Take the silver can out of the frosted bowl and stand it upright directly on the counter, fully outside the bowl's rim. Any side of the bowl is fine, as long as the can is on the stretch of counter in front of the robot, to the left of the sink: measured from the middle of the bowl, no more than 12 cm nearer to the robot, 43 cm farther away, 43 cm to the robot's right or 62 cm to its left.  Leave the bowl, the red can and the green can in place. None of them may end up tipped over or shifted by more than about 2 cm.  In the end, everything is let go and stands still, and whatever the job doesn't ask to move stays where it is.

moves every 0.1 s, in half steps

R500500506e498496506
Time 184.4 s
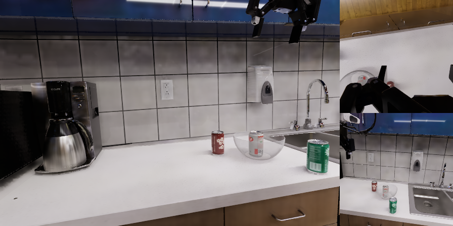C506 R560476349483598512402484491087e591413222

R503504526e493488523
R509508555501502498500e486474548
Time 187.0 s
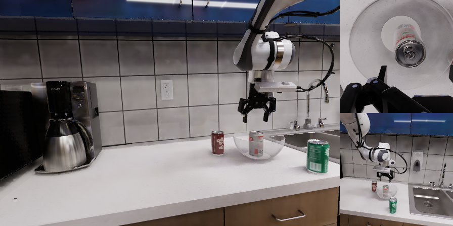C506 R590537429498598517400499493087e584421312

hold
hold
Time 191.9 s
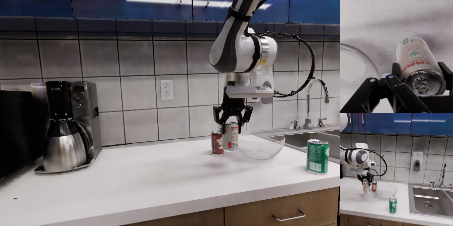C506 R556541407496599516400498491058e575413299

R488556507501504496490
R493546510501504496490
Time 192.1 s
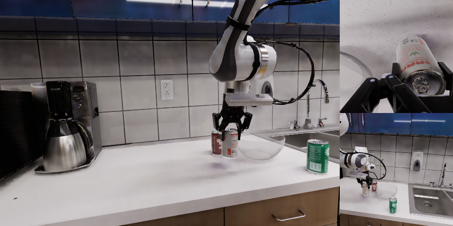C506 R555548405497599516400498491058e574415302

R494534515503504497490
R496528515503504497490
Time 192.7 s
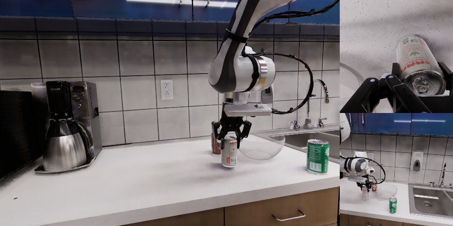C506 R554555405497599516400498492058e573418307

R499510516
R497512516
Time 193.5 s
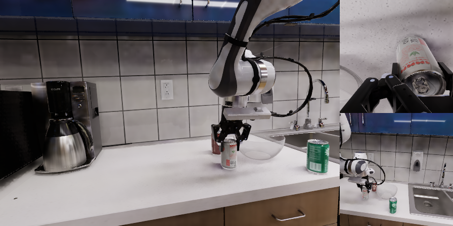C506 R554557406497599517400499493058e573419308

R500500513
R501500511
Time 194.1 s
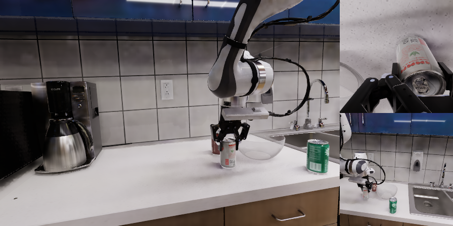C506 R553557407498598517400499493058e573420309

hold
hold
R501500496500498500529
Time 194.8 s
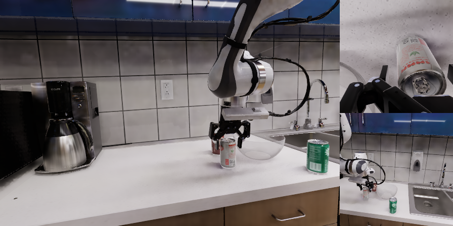C506 R553557407498598517400499493085e573420309

R501450488
R503410484
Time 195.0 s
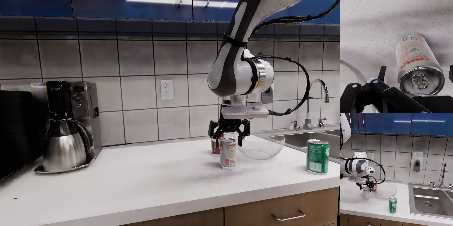C506 R553555408498598518400499493087e573419307

R503380474
R503358470
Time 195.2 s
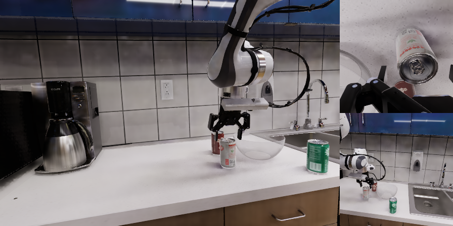C506 R553547408498598519400499494087e574416303

R503350468
R503392468
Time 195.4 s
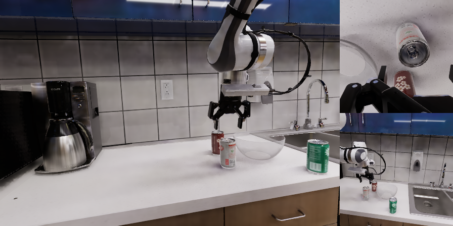C506 R554536408498598519400499494087e575412297

R503438470
R502478473
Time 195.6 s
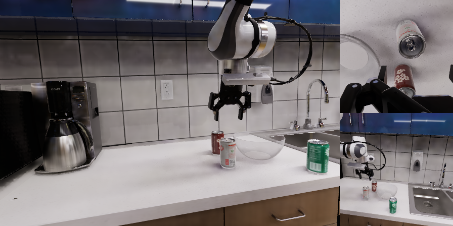C506 R554530407498598519400499494087e576410293

R501502475
R500508479
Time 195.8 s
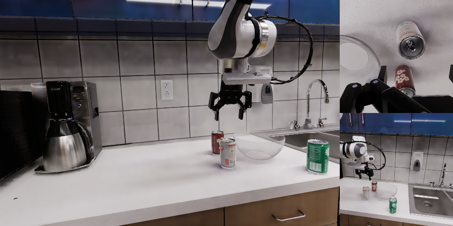C506 R554530407498598519400499494087e576410293

R499506481
R498502485
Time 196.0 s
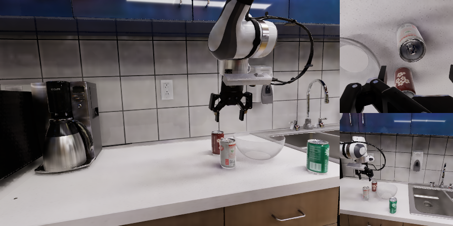C506 R554531406498598518400500494087e576410293

R497498489
R498494493
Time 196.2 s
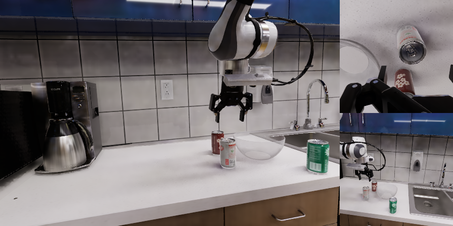C506 R554531405499598517400500493087e576410293

R497494495
R497494497
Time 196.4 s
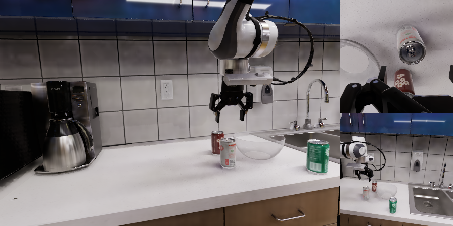C506 R554531405499598517400500492087e576410292

R497496497
hold
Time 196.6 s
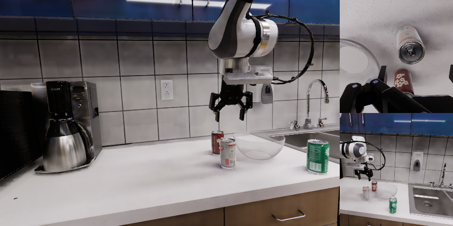C506 R554530404499598518400500492087e576410292

hold
hold
hold
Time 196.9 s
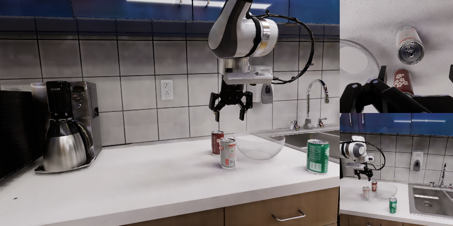C506 R554530404498598517400500492087e576410291

hold
hold
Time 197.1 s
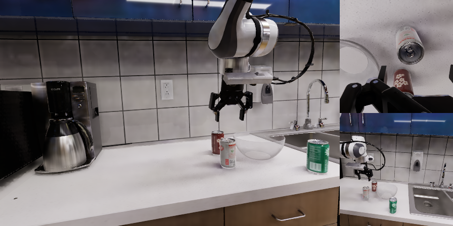C506 R554530404498598517400499493087e576410291

hold
hold
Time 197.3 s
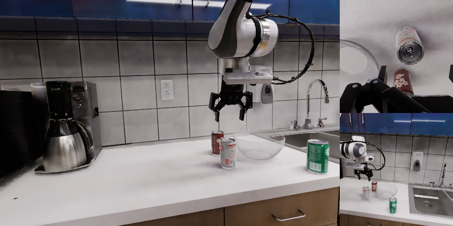C506 R554530404498598517400499493087e576410291

hold
hold
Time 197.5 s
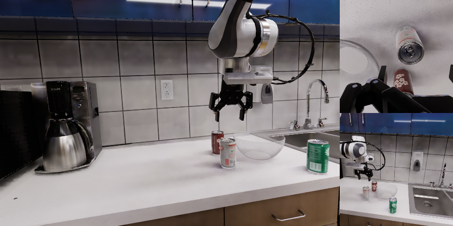C506 R554530404498598517400499493087e576410291

hold
hold
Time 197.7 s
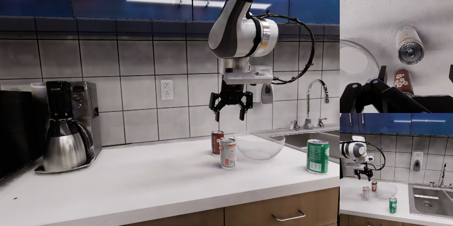C506 R554530404498598517400499493087e576410291

hold
hold
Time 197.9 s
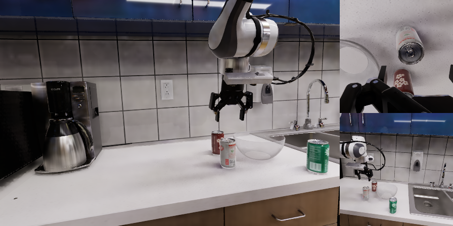C506 R554530404498598517400499493087e576410291

hold
hold
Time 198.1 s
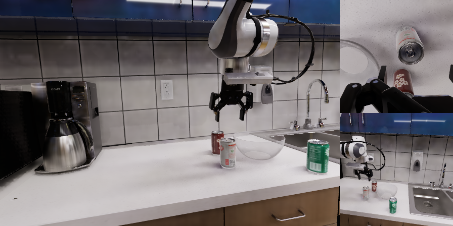C506 R554530404498598517400499493087e576410291

done
